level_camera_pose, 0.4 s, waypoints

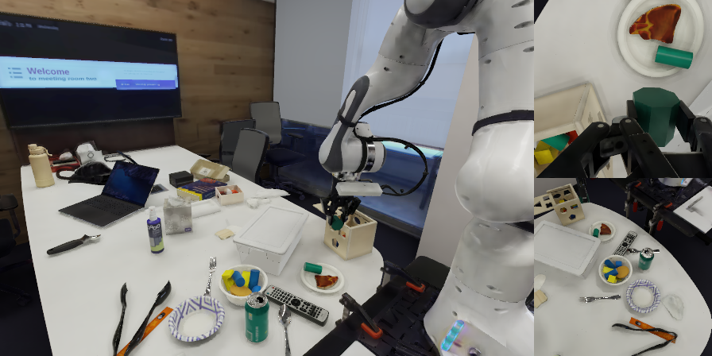R 251 461 840, -6 100 3, -99 -5 -16, 39. Camera 662, 1 34 94, 100 -2 0
R563615460494600503401495484039

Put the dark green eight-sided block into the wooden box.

R587616484485599493410483459000
